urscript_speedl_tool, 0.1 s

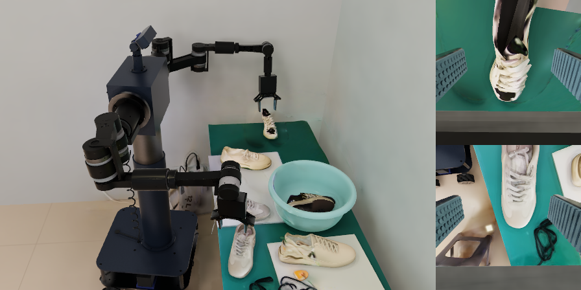R 56 1078 1047, 5 97 25, 98 0 -21, 82. L 283 1168 2059, 3 98 -17, 98 0 21, 83. Camera 1277, 0 56 83, 100 0 0

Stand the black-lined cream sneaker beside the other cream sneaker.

speedl(in_tool([0.000, 0.000, 0.000, 0.00, 0.00, 0.00]), a=5) # right
rq_move(0) # right
speedl(in_tool([-0.003, 0.019, 0.140, 0.04, 0.01, 0.07]), a=5) # left
rq_move(0) # left
